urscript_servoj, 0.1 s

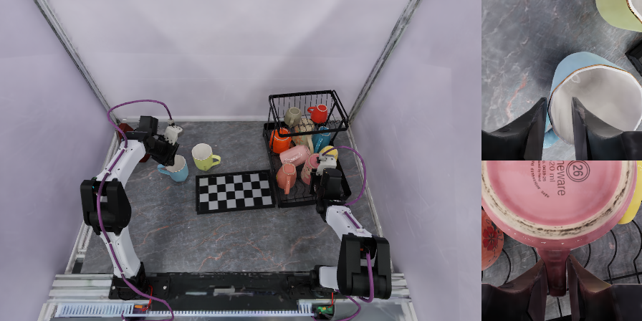R joints -5 81 35 10 0 -1, 370 -336 77, 82 -7 -57, -7 -100 1, 20. L joints -4 116 97 -47 16 29, 457 247 100, 37 -30 -88, -59 -81 3, 26. Camera -94 -40 981, 53 0 -85, 0 -100 0
servoj([-0.0958, 1.4094, 0.6152, 0.1793, 0.0002, -0.0189]) # right
rq_move(196) # right
servoj([-0.0664, 2.0209, 1.7017, -0.8261, 0.2739, 0.5104]) # left
rq_move(180) # left

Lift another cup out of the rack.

servoj([-0.0958, 1.4060, 0.6189, 0.1688, 0.0012, -0.0194]) # right
rq_move(251) # right
servoj([-0.0653, 2.0203, 1.7869, -0.9527, 0.2811, 0.5057]) # left
